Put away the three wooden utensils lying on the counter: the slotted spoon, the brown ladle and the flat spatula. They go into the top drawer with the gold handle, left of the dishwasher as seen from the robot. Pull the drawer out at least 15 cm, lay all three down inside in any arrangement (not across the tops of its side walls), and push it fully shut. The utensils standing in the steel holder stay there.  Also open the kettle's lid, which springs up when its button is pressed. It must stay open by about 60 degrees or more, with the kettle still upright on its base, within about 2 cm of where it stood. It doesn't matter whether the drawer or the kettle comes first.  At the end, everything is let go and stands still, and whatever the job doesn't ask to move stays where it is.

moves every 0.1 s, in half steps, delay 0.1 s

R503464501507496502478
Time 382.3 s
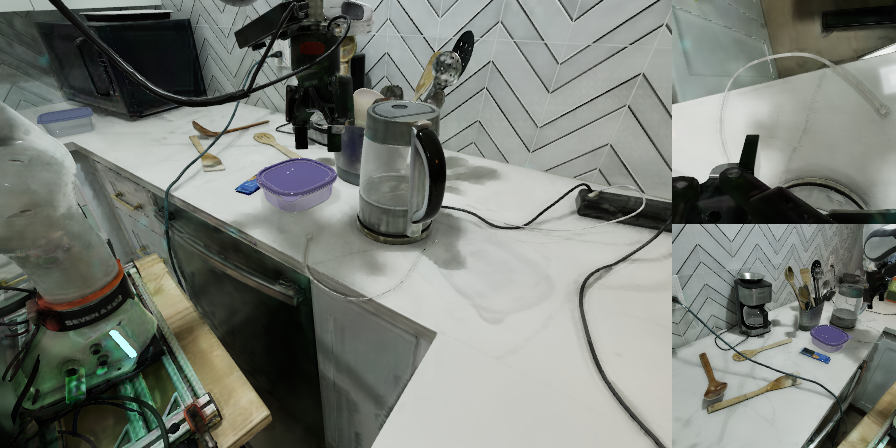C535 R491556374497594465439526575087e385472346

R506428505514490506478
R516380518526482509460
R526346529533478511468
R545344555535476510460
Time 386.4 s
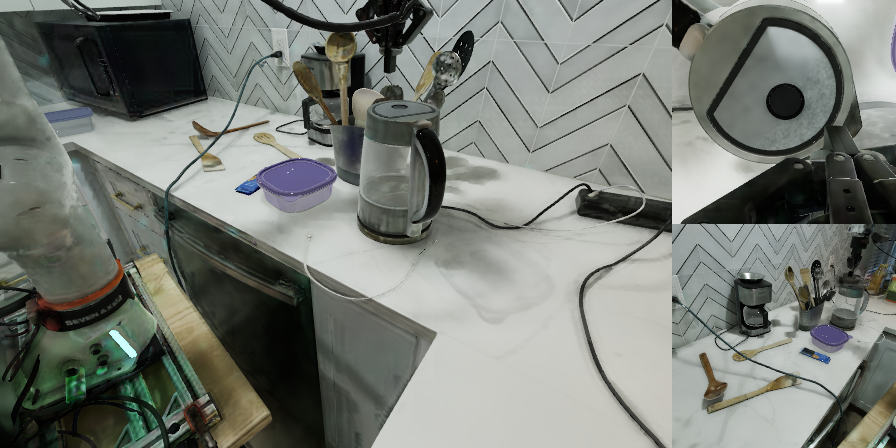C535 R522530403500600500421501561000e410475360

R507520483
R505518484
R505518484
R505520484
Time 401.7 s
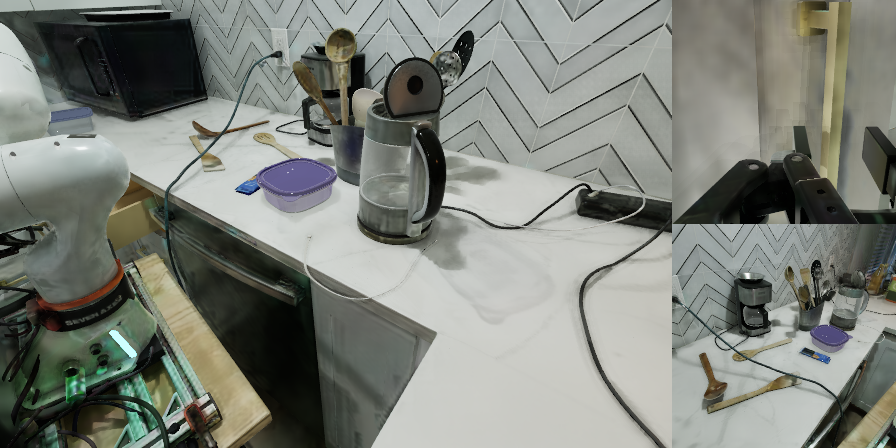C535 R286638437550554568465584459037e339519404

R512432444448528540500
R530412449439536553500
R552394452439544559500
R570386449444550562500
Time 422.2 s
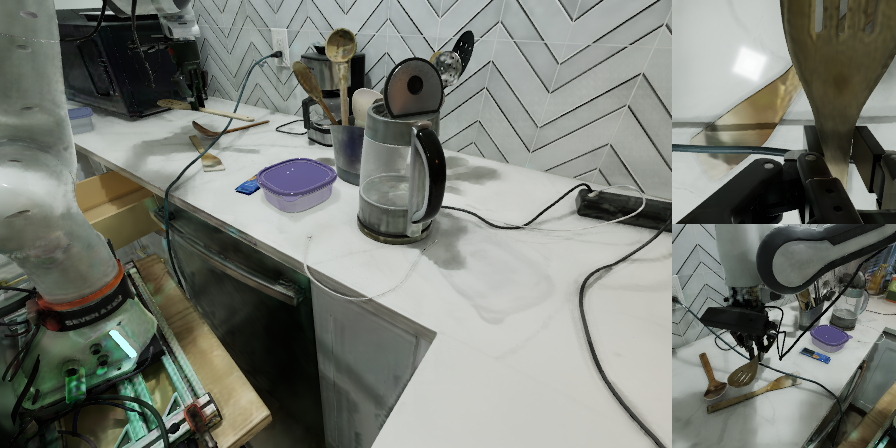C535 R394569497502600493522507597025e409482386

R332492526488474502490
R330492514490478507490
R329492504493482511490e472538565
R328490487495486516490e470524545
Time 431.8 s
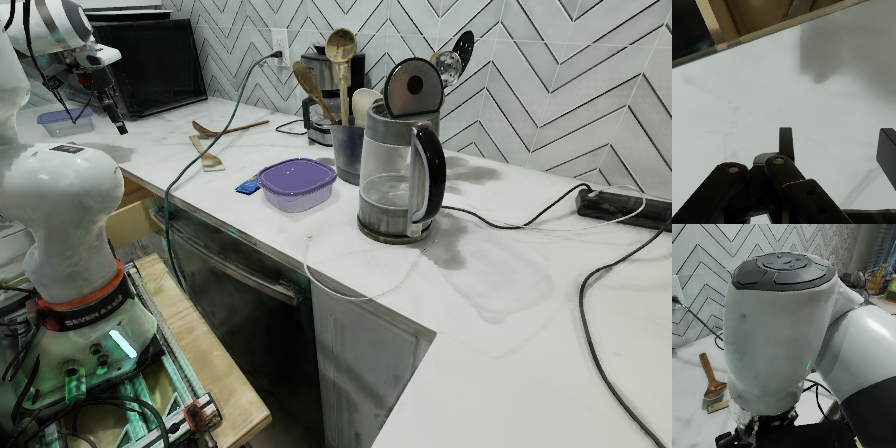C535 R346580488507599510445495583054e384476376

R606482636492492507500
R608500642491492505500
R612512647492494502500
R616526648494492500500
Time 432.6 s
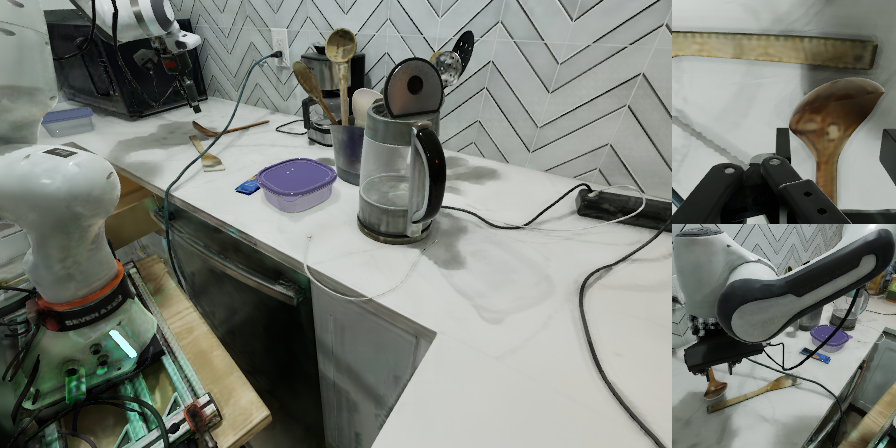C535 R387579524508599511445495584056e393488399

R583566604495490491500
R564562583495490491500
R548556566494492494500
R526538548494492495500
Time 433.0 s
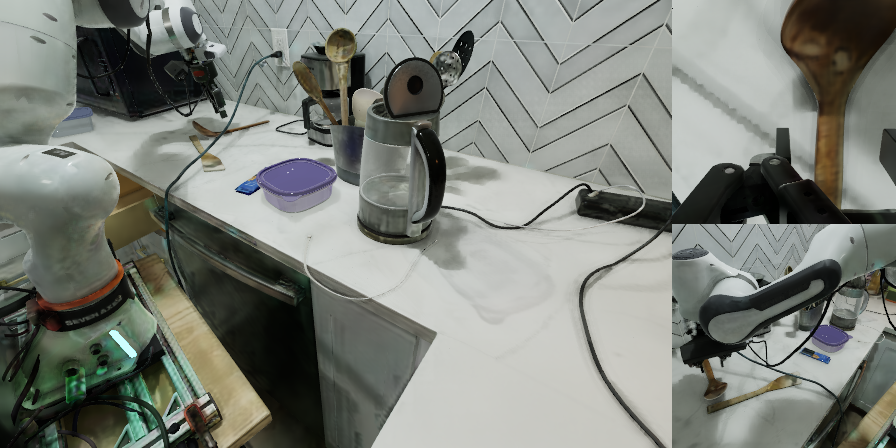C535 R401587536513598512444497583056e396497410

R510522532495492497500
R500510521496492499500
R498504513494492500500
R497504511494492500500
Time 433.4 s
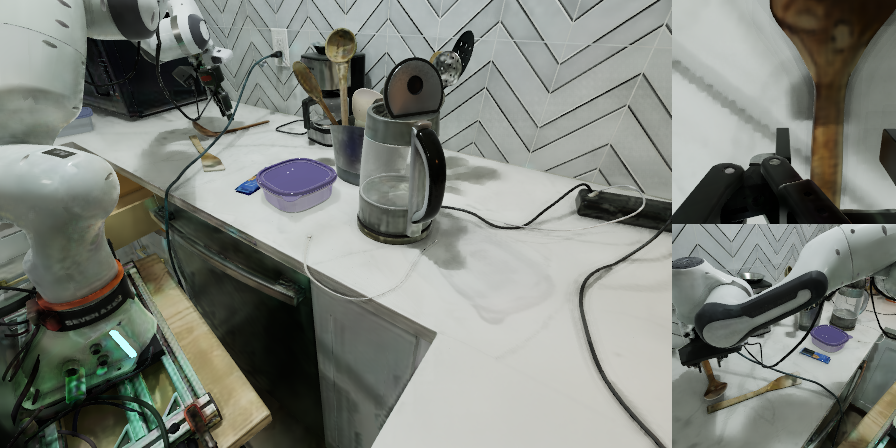C535 R403590540514598512444498583056e397502414

R497508509494494500500
R493508513496494501500
R494504514
R497498511
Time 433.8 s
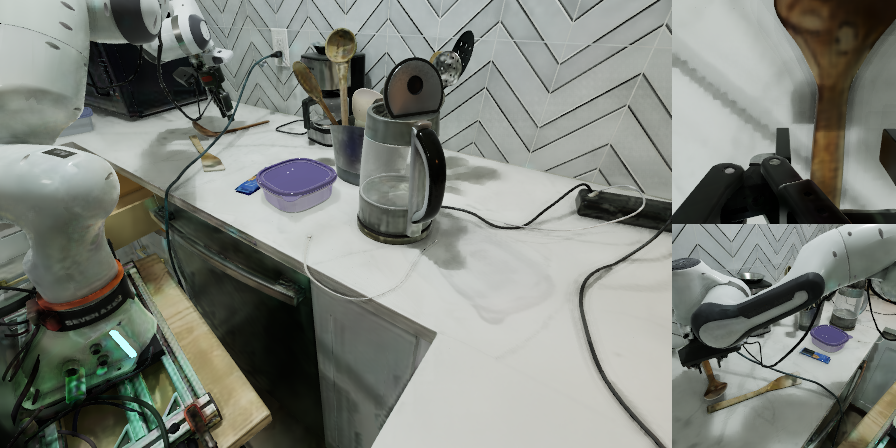C535 R403592540514599510442500581056e397503415

R498494507
R499494503
R497494499
R497498497
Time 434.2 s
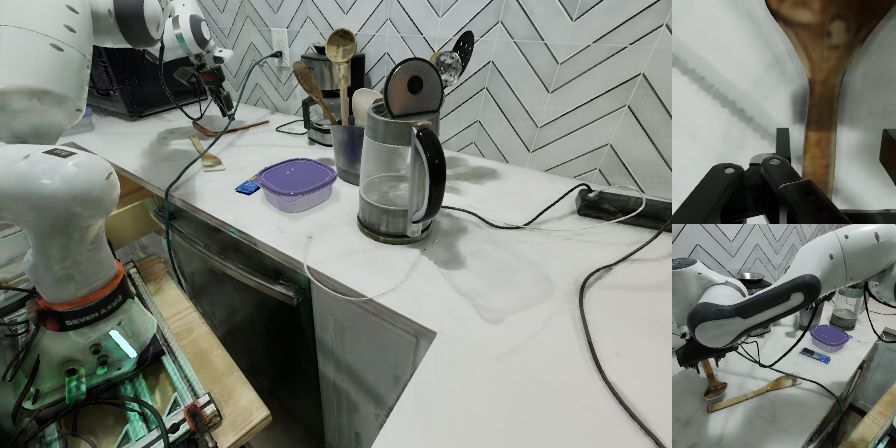C535 R403591542514599510441500581056e397505417

R496500495
R498500494
R498500494
R498500494
R498500494
R498500494
R501500496
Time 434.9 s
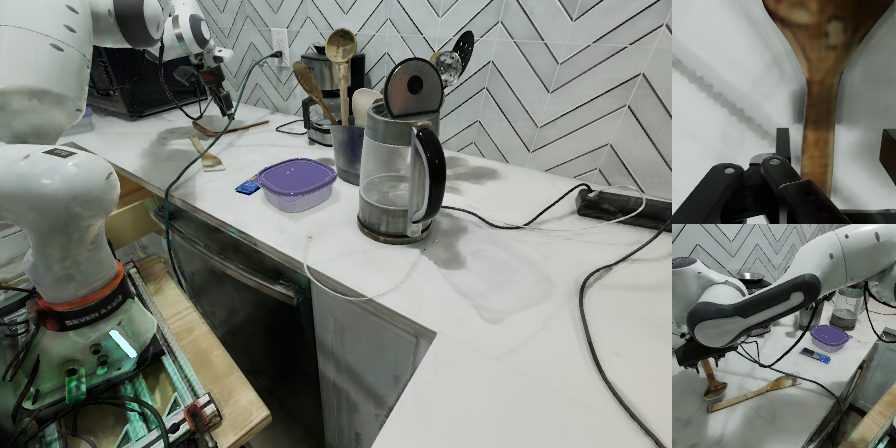C535 R403591542513599510441500581056e397505417

R501500496
R501500496
R501500496
R501498496
R501498497
R501496497
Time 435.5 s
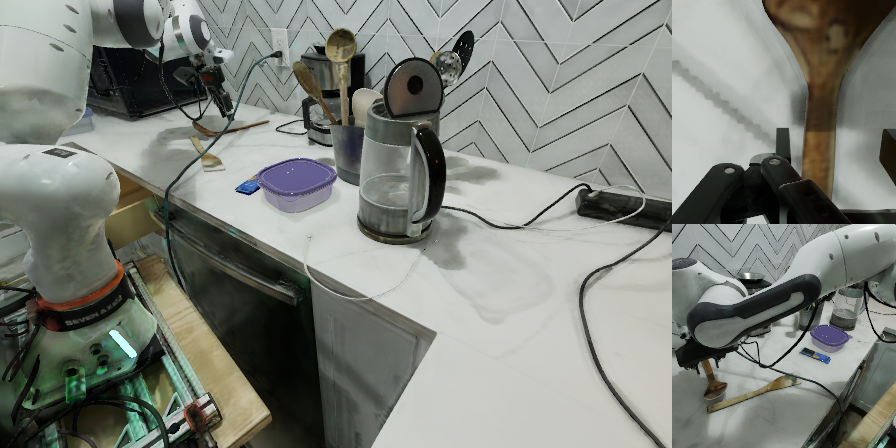C535 R403591541513599510441500581056e397505417

R502496499
hold
hold
hold
hold
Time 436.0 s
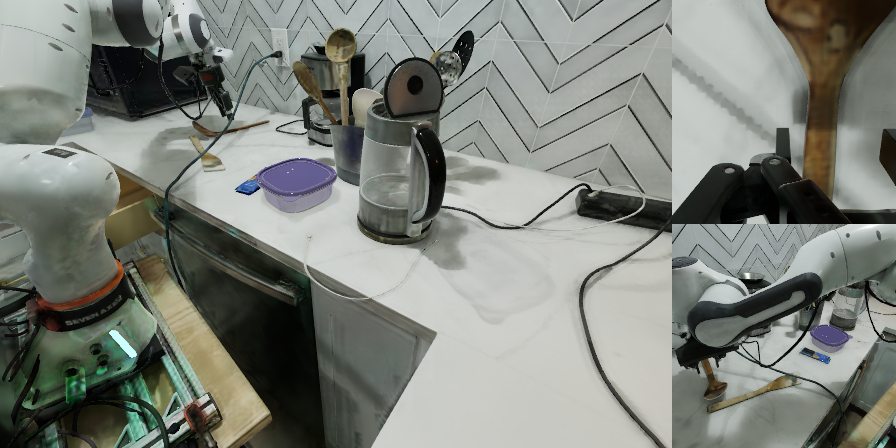C535 R403591541513599510441500581056e397504416

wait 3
R501506502505500494500
R501512502507498489500
R502514499509498489500
R506514498510498484500
R507514496510498480500
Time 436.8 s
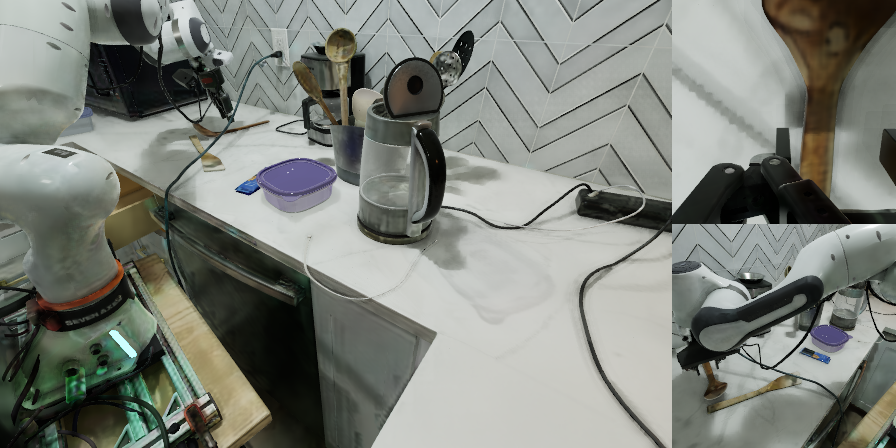C535 R402593541514598512439498580056e397504415

R507510496510500480500
R505510496510500480500
R505510496512500479500
R506508498511500482500
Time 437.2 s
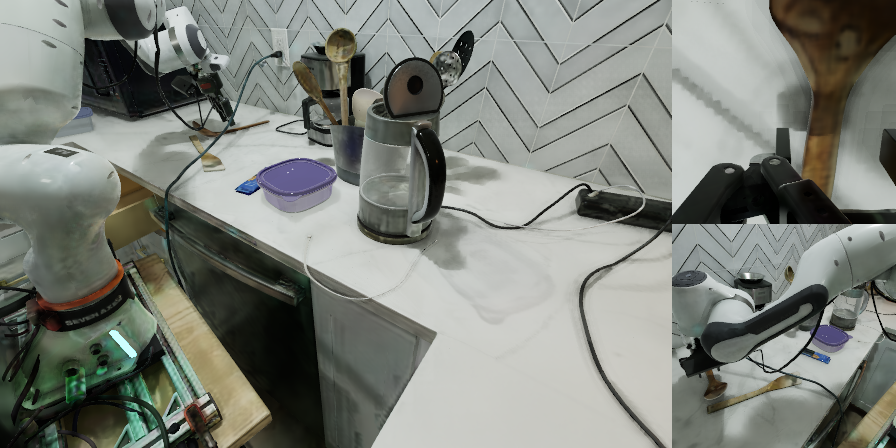C535 R403595541520597517437499578056e396502414

R506510498508502487500
R506512498507502489500
R504508501506504492500
R505510503506504492500
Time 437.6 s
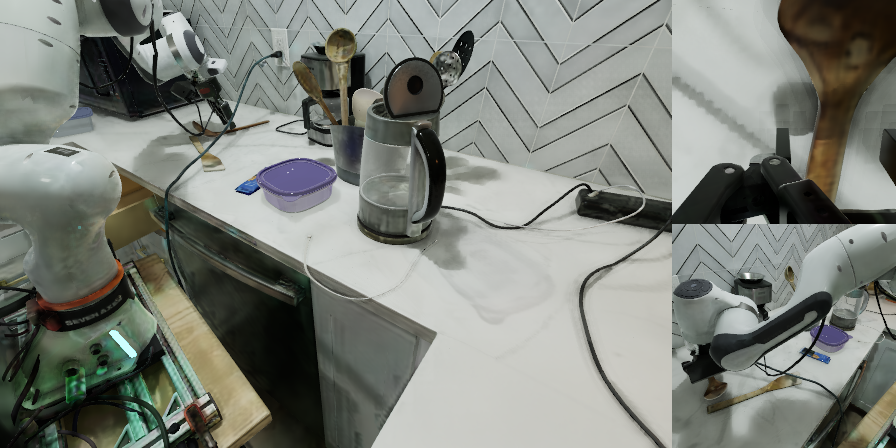C535 R403598540523595520437499577056e395501413

R503512503504504492500
R502510506504502492500
R501512508504502492500
R501514510504502492500
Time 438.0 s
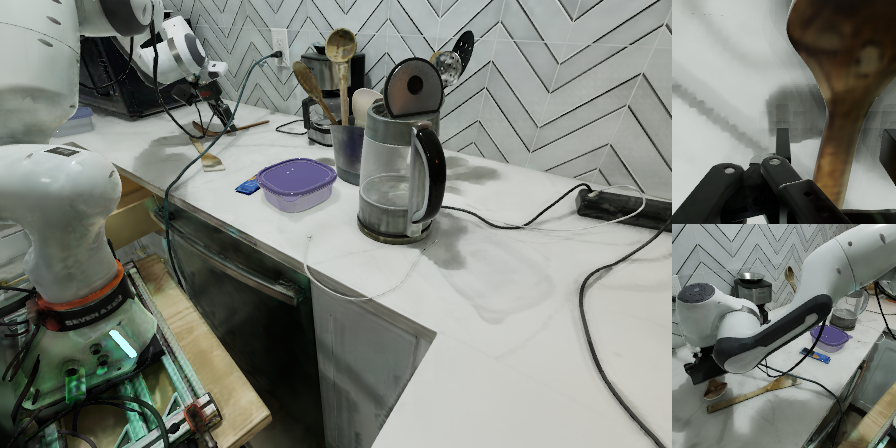C535 R404600539523595520437499578056e395501413

R501512510504502492500
R501516510504504492500
R500518513504504492500
R500522515504502492500
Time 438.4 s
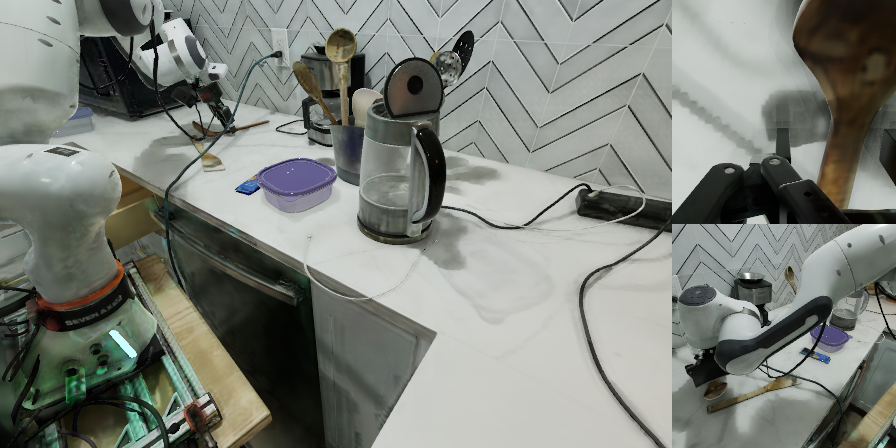C535 R404601539523595519437500578056e395501413

R499524517506502492500
R501526516506502494500
R501526516505502494500
R500500500500500500500
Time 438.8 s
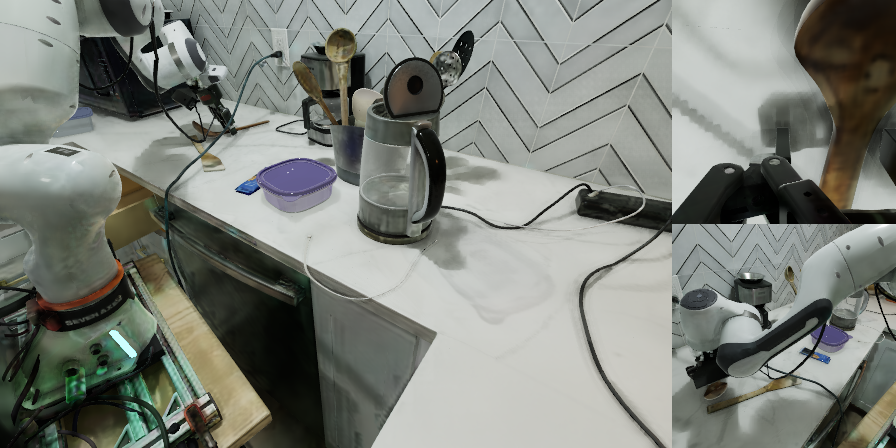C535 R404602539524595520437500578056e395501413

hold
hold
hold
R496496501
R496492501
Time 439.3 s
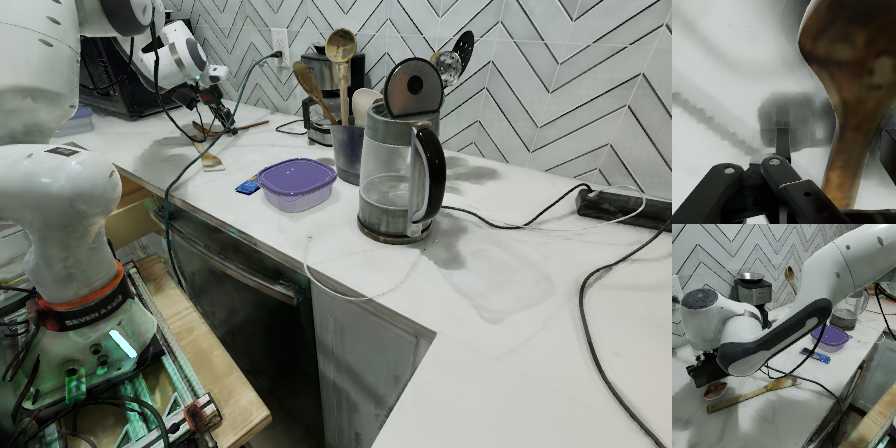C535 R404602539524595520437500578056e395501413

R496492501
R498494501
R498494501
hold
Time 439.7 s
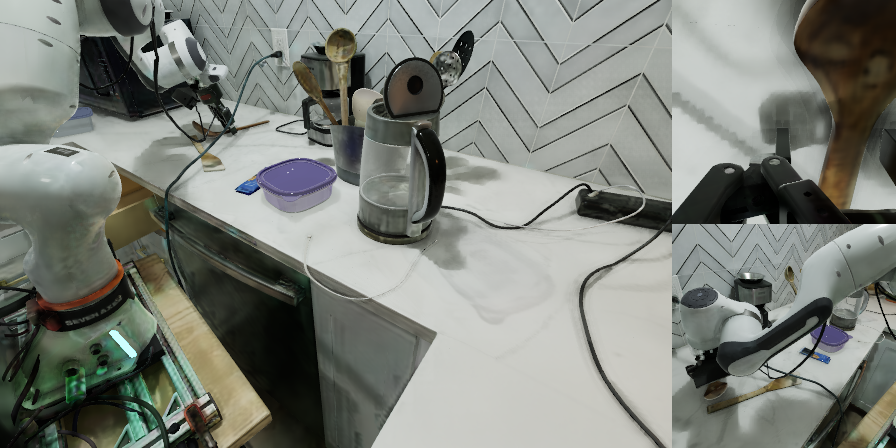C535 R404602539523595520437499578056e395501413

hold
hold
hold
hold
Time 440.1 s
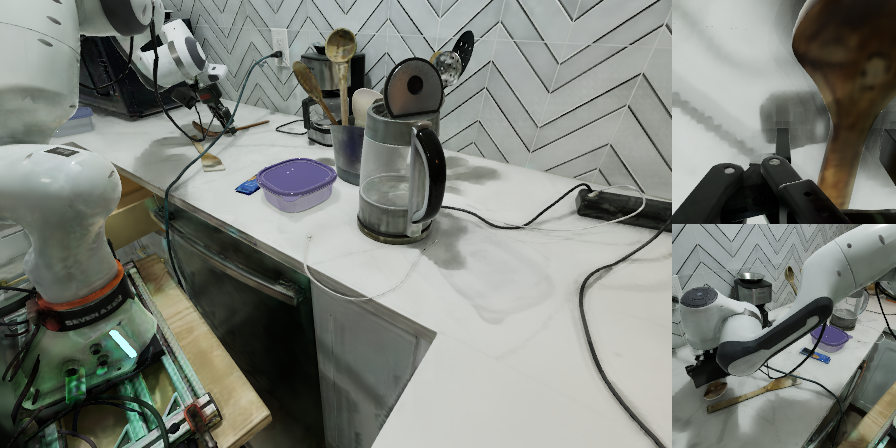C535 R403601539523595520437499578056e395500413

hold
hold
R503500503
R503500503502500499460
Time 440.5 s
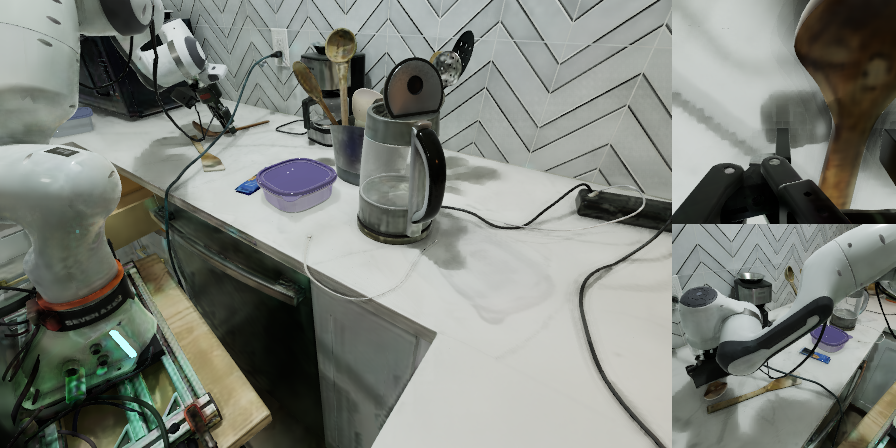C535 R403601538523595520437500578056e395500413

R503500503502500499460
R501500504502500499460
R499500503500500500460
R499500503500500500466
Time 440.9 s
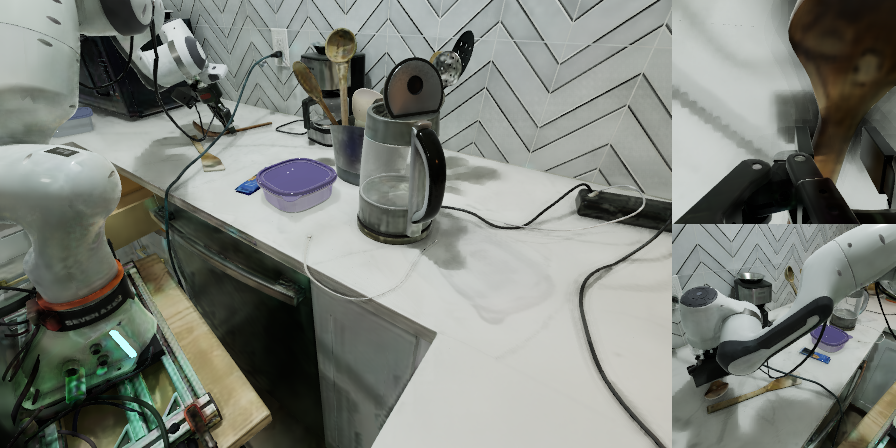C535 R404601539524595520437500578033e395500413

R499502503500500500468
R501502502500500500468
R501502502500500500468
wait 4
R499480503
R499458503
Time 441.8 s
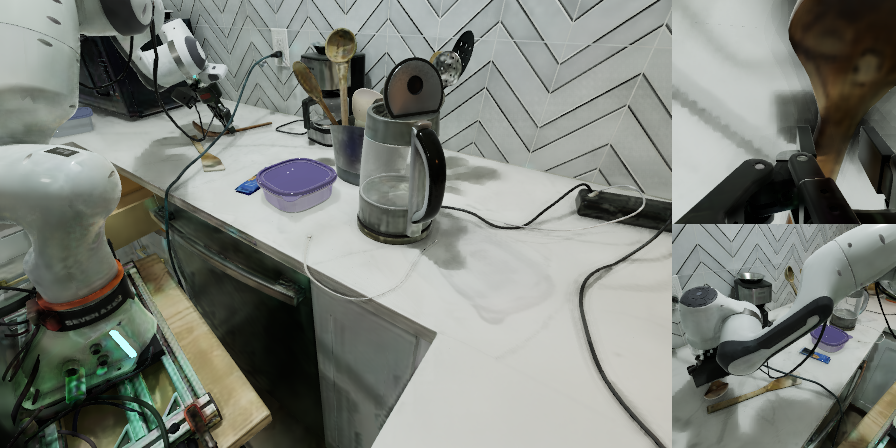C535 R404601539524595520437500578032e395500413

R498426501
R499402496
R498420492
R496448489
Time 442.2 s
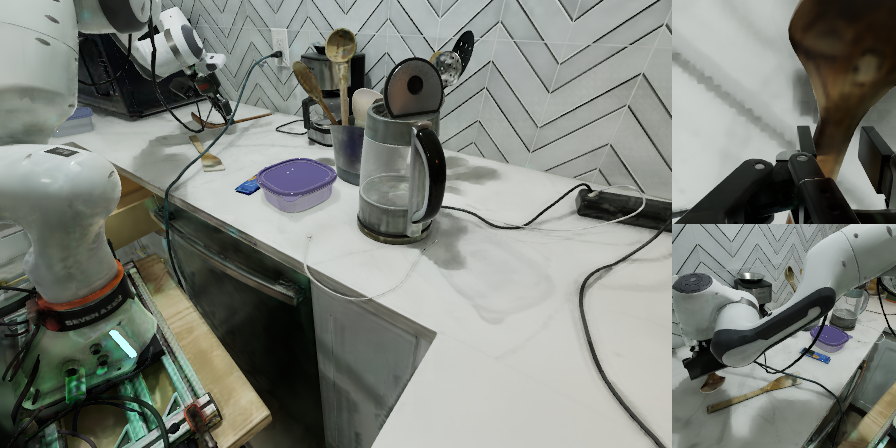C535 R404592540525595521437500578032e395499412

R494480487
R494500487
R493506490
R493506490
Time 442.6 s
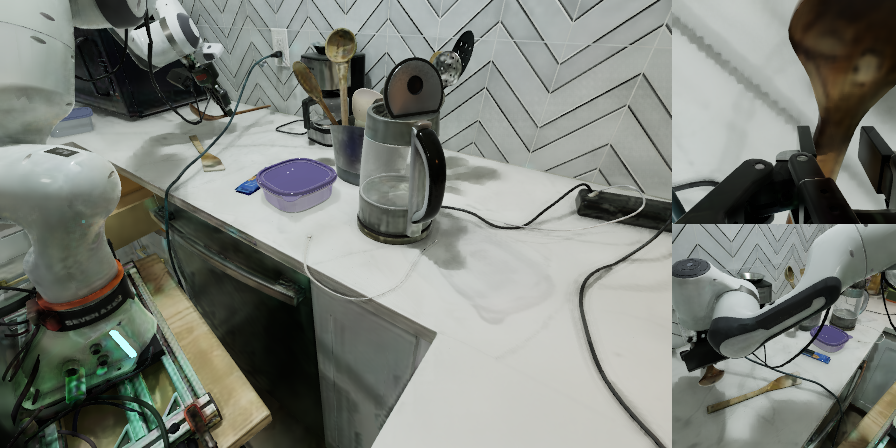C535 R404587540526594521437500578032e395497410

R493504490
R495504491
R498502494
R499500496
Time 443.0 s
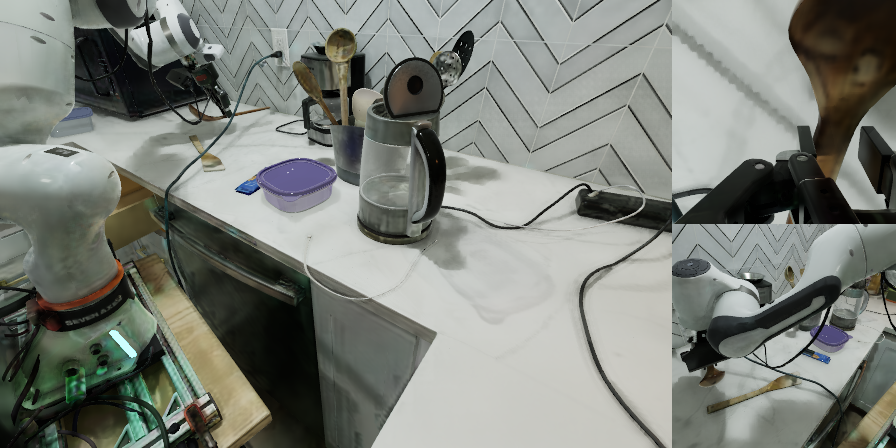C535 R404588539524595520437500578032e395497410

R499498496
R499496498
R499496498
R499496498
R499496498
hold
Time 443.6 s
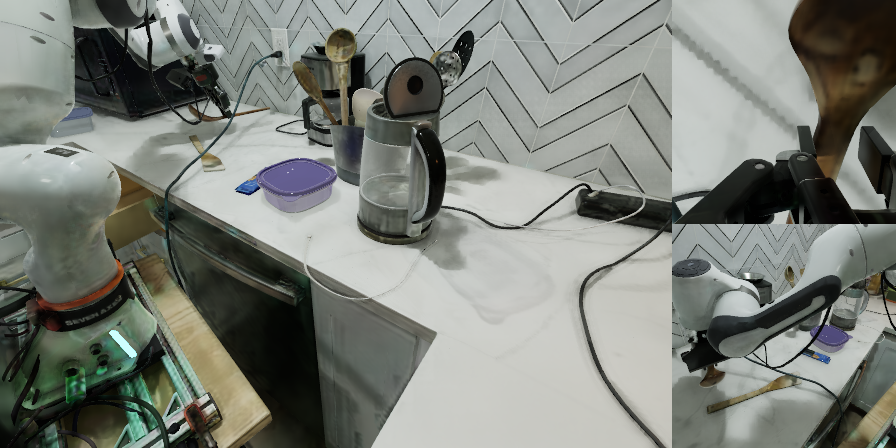C535 R404588539524595520437500578032e395497410

hold
hold
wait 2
R479500481502506499490
R459498463501510497490
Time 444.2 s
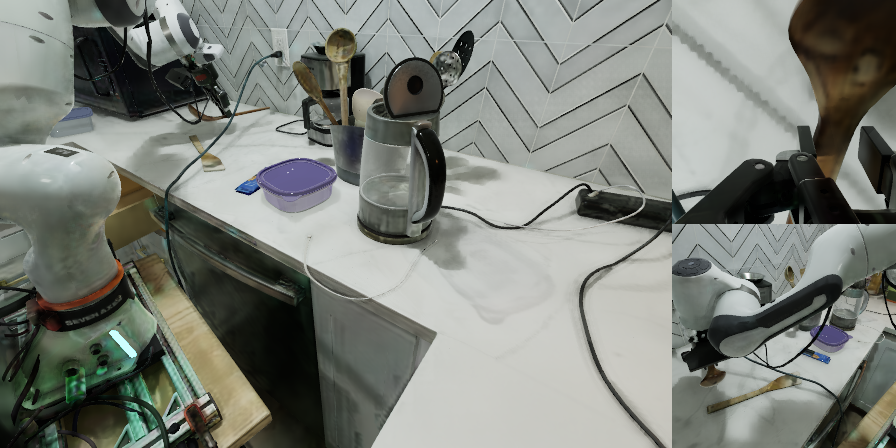C535 R403587539524595519437500577032e394496409

R424494434501518497490
R400488410503526497490
R382484386504534492490
R377480369503538491490
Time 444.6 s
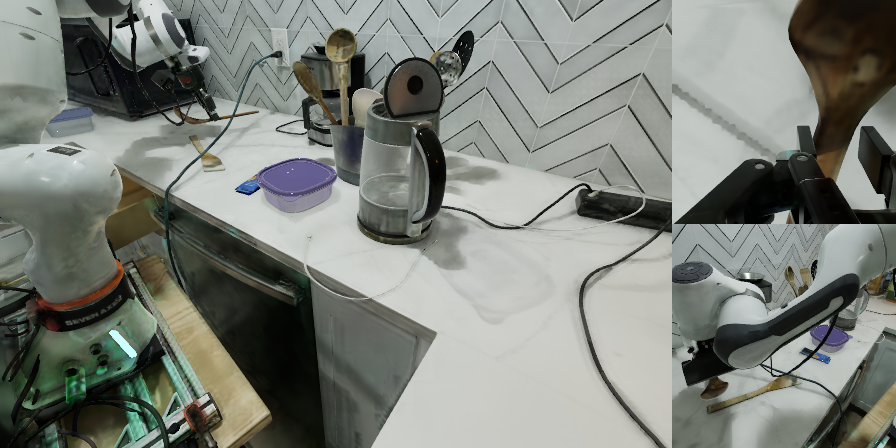C535 R391588531524596517442500582032e391492405

R376480361503542489490
R378480360505542488490
R379482364505544488490
R381484370505544488490
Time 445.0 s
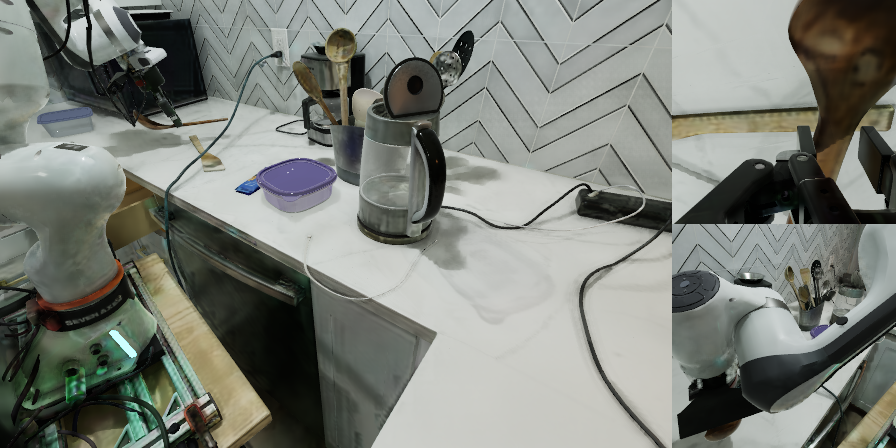C535 R369586510528595511459502591032e384485395

R378486375503544489490
R376488380503544491490
R370494382502544493490
R366498383501542497490
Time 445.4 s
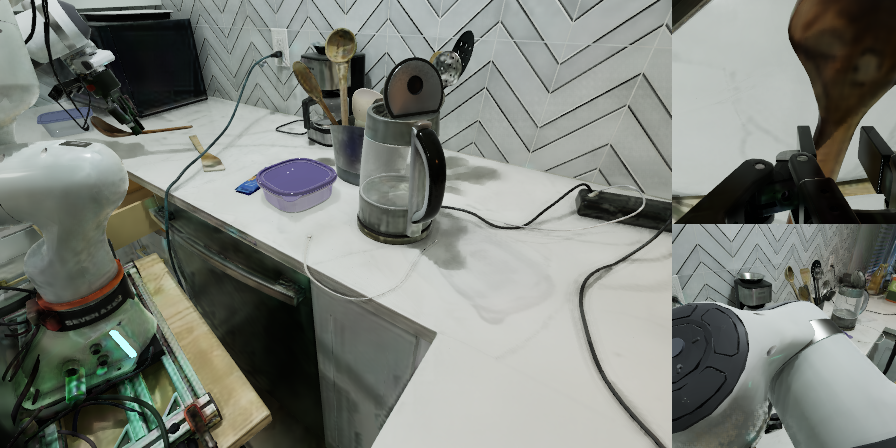C535 R349584490534594504478504597032e378481387

R364504388498540501490
R363508392497536503490
R369518403497532505490
R370524415496528508490
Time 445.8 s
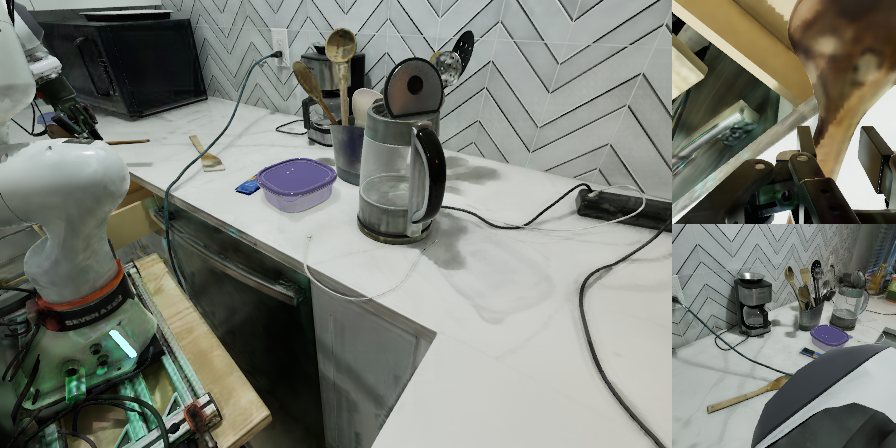C535 R330585473533594496492507599032e374481385

R383540434497522509490
R393554452495518512490
R412574480496516514490
R426588505499514517490
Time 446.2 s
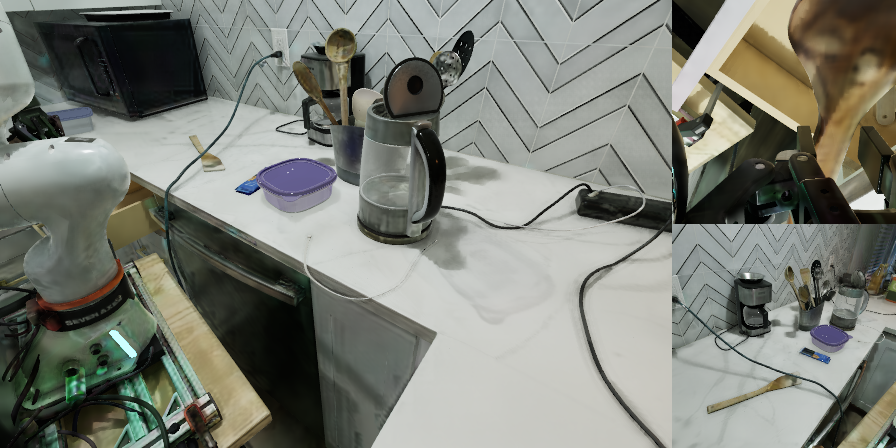C535 R312588458529595491501509600032e371482384

R450608535504510520490
R468620552506508519490
R493634569509506516490
R510642583512504511490
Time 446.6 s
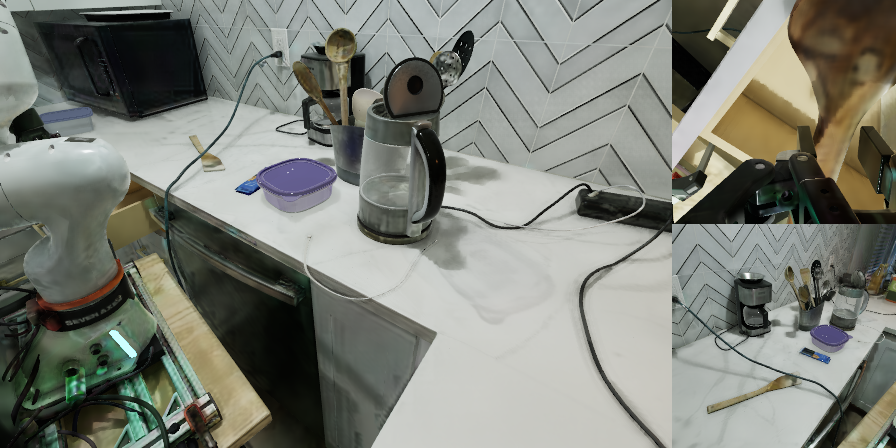C535 R304603459519598490502510599032e368486390

R520652584513496502490
R524658583515488495490
R520654571513482489490
R518646564509482489490
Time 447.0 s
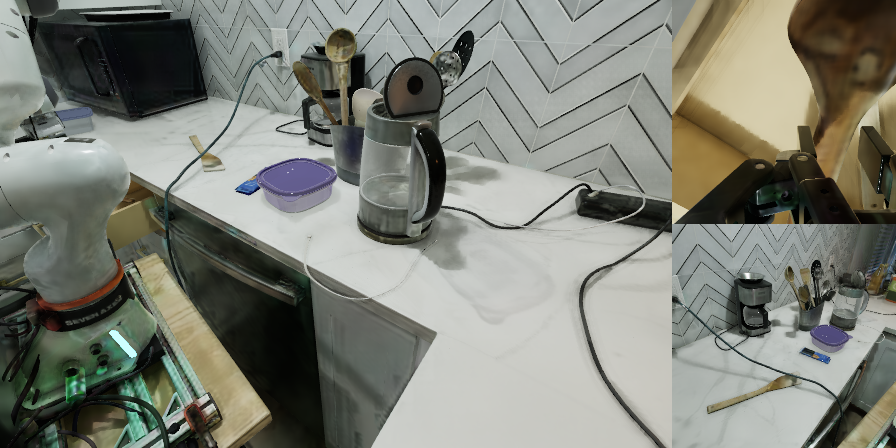C535 R310624468518598494500506600032e366493399

R514622565504486486490
R514602569500492485490
R509576568500496485490
R508558565501498483490
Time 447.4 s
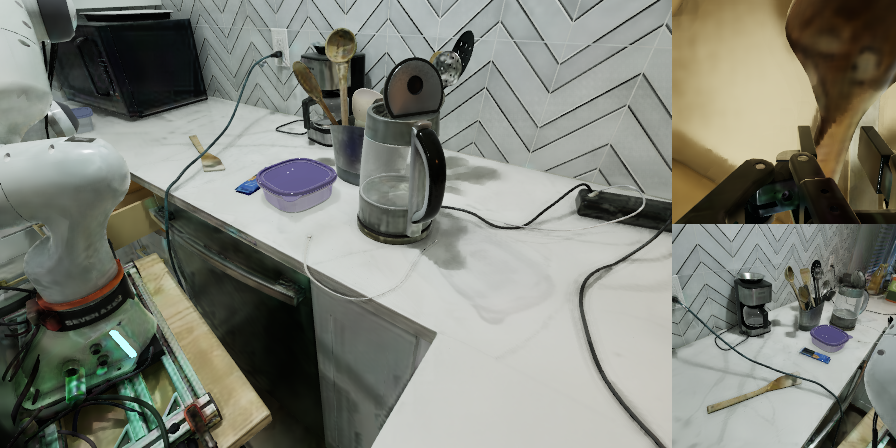C535 R315641472524597495495507600032e362502408

R502538552501498485490
R494524542505496488490
R492514534504496492490
R493510530505496494490
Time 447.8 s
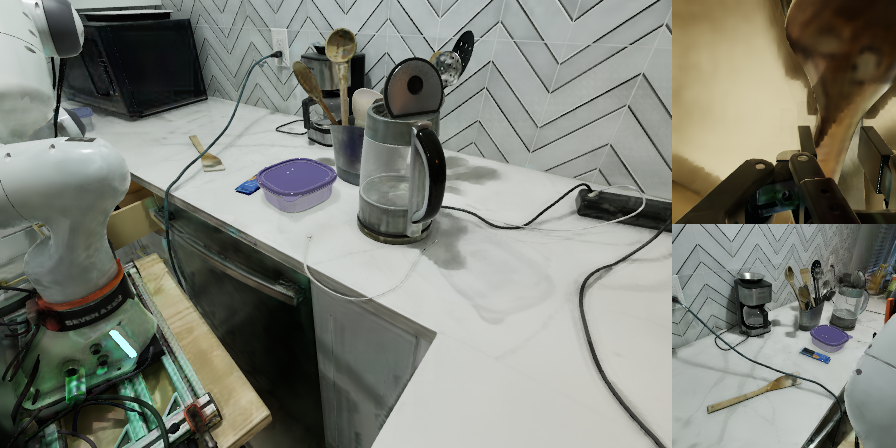C535 R316646476528596493496508600032e360508411

R496510527505496494490
R496510527505496494490
R496512520505498494490
R494510514
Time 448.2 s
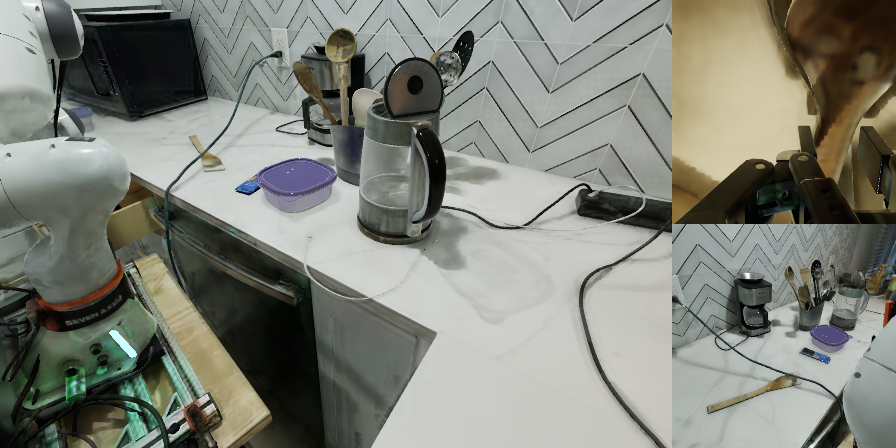C535 R316646478530595495494507600032e359509412

R496506508
R497502505
hold
R502496499
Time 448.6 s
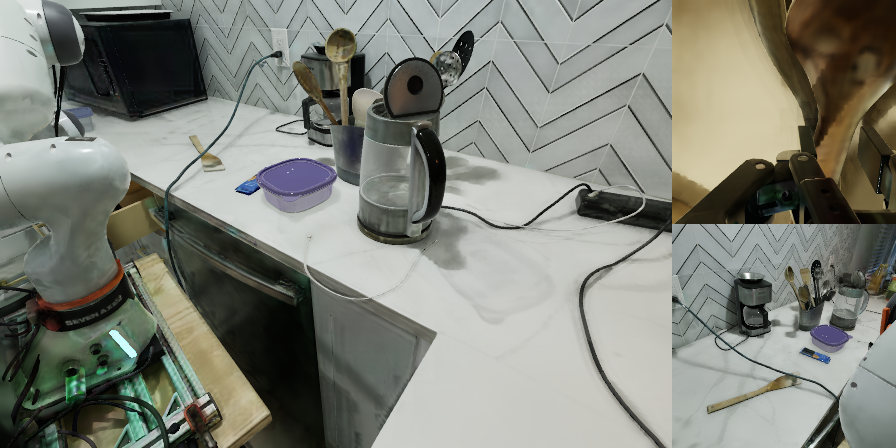C535 R315647480531595496493507600032e358511413

R501496497
R503496495
R503496495
R503498495
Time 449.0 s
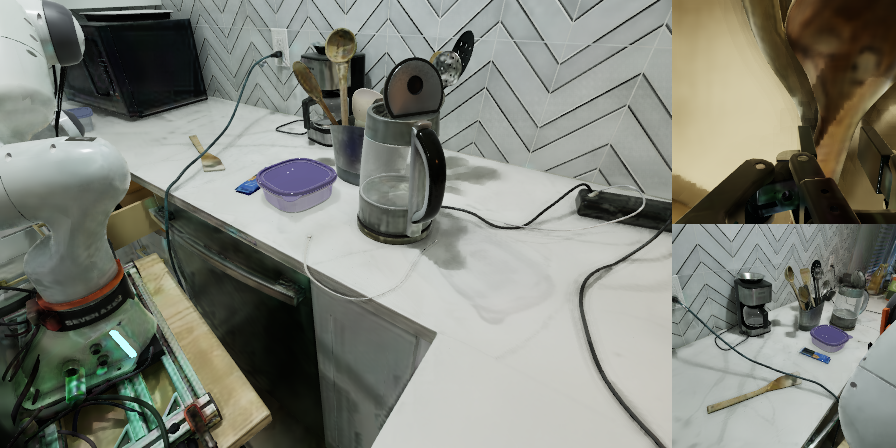C535 R315647480531595496494506600032e358511413

R503498495
R503498495
R503498495
R503498495
R501496496
R501496497
R501496497
R501496497
R499496498
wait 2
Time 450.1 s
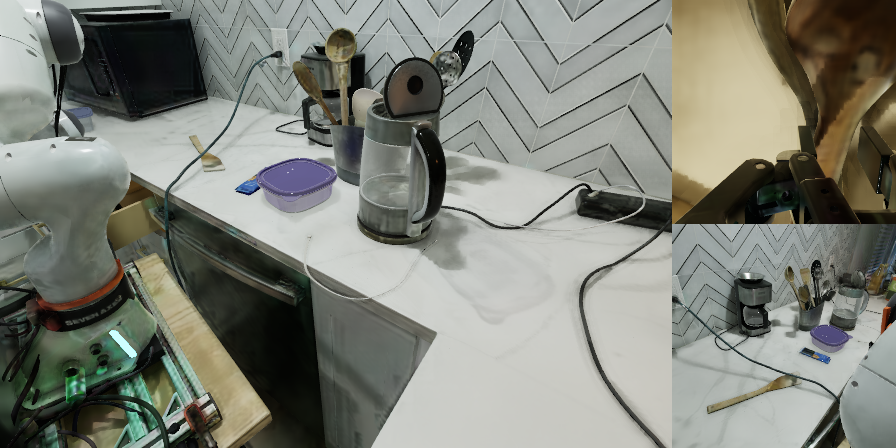C535 R315647480531595496495506600031e358511413

hold
hold
hold
R498502501499500503520
R498502501501500502520
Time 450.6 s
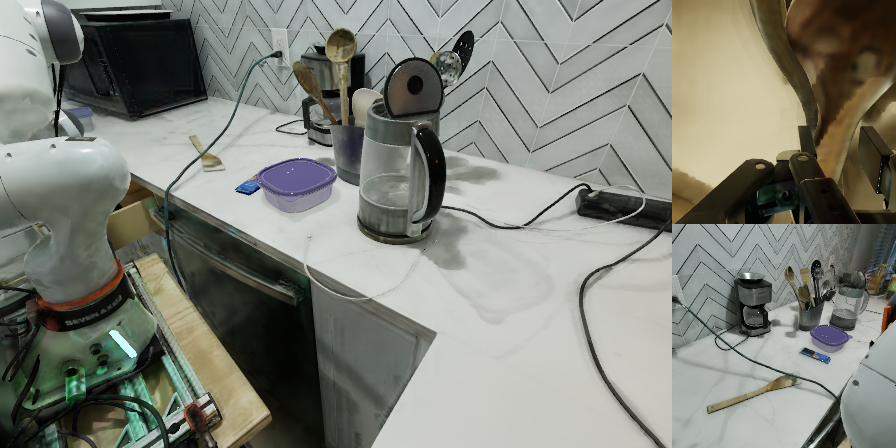C535 R316647480531595496494506600031e358511412

R498502501501500502520
R498502501501500502514
R498502501501500502505
hold
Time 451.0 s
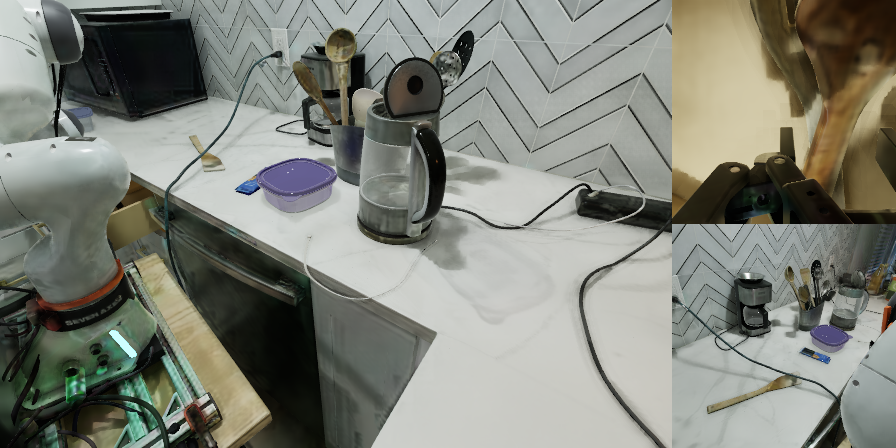C535 R315647480531595496494506600052e358511412

hold
hold
hold
hold
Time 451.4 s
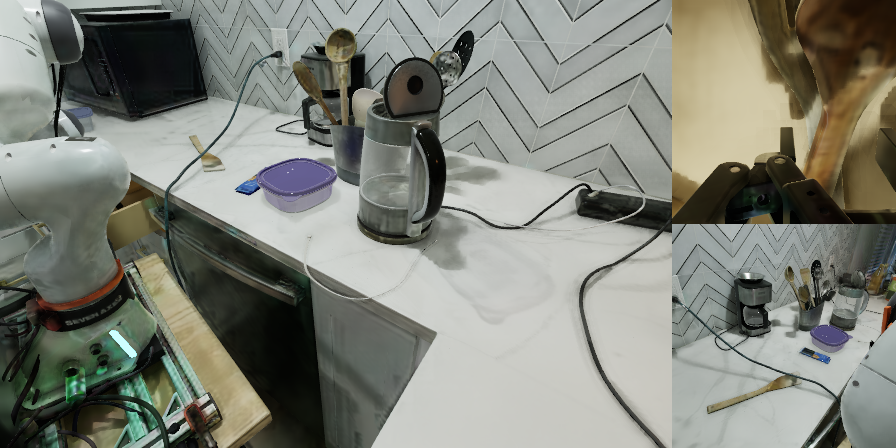C535 R315647480531595496494506600051e358511412

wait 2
R490476480492496509500
R479452460487492519500
R471420434486484523500
R466398414489478525500
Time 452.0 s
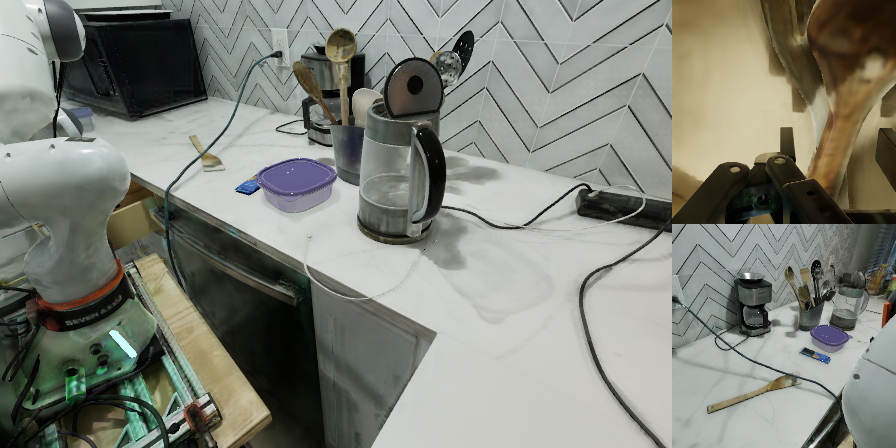C535 R313644478527596495493507599051e360508411

R477374409495478523500
R488360409500482519500
R515346428503490516500
R534340447507496515500
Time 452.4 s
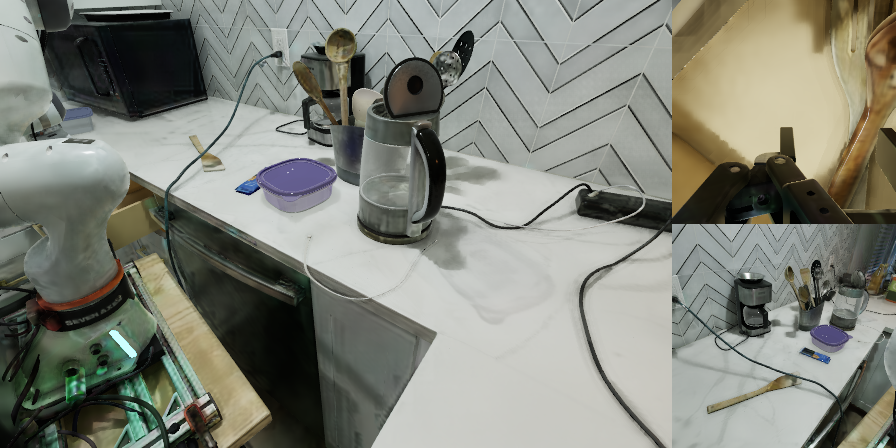C535 R308627467517598496484507598051e367494401

R560340479509508514500
R577346499509516514500
R598362525506526513500
R612376542504532511500
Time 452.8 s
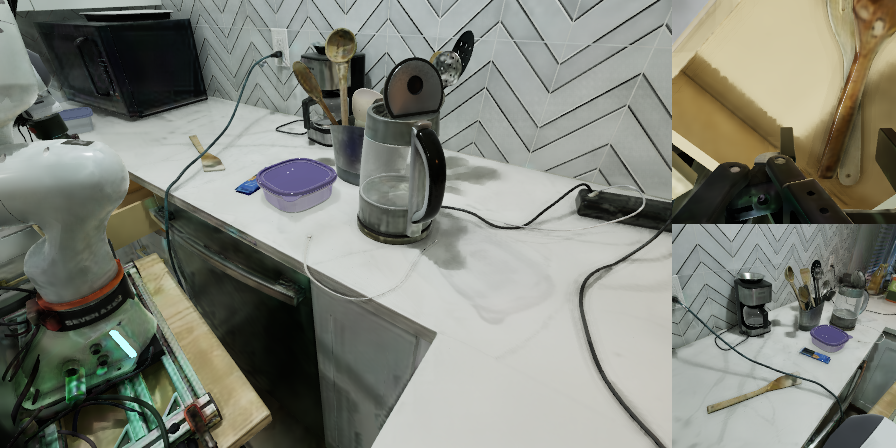C535 R315604466511599502490499599051e375481385

R626402565499542511500
R630424580497548511500
R633454596495556512500
R629472610495562512500
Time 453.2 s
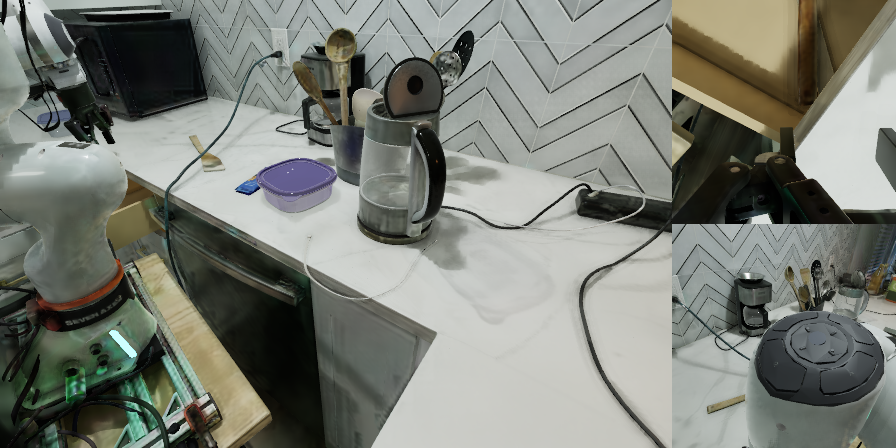C535 R336588476508600505513494599051e381476376

R624492620493568513500
R618506626493572513500
R606520630492574513500
R600528630492574513500
